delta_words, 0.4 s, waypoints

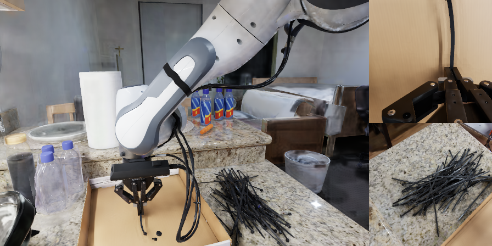R -131 390 539, -1 100 -1, -98 -1 -22, 4. Camera 417, 0 25 97, 100 2 0

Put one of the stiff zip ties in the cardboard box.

R left 7 down 2 away 9 tipaway 2 cw 1 open 14
